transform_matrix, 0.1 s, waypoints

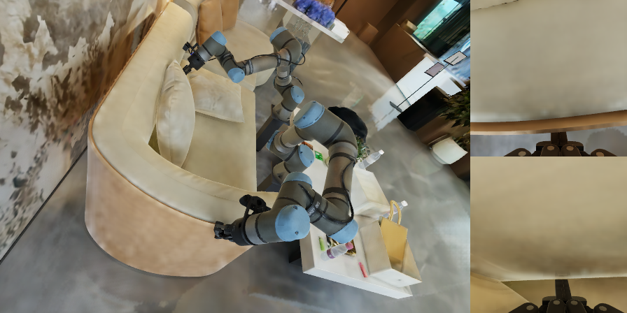R 771 136 579, 42 39 -82, 3 -91 -42, 0. L 426 905 642, 23 -21 -95, -97 -3 -23, 0. Camera 666 1246 1328, -25 -69 -68, -89 -10 44
right matrix: 0.906 0.026 0.423 0.771 -0.158 -0.906 0.393 0.136 0.393 -0.423 -0.817 0.579; gripper: 0.000
left matrix: -0.023 -0.973 0.228 0.426 -0.977 -0.027 -0.214 0.905 0.214 -0.228 -0.950 0.642; gripper: 0.000

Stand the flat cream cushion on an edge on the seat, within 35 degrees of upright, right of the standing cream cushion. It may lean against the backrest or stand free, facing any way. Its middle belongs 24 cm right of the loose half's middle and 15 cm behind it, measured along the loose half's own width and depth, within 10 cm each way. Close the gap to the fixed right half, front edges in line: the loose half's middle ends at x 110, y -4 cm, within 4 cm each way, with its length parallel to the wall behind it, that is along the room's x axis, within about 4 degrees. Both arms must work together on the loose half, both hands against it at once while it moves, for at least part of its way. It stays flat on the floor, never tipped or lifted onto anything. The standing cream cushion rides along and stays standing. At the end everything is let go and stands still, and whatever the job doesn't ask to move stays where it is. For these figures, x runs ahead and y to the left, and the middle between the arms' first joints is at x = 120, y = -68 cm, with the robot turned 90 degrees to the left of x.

right matrix: 0.907 0.025 0.421 0.773 -0.158 -0.905 0.394 0.135 0.391 -0.424 -0.817 0.579
left matrix: -0.023 -0.974 0.227 0.428 -0.977 -0.026 -0.214 0.903 0.214 -0.227 -0.950 0.643
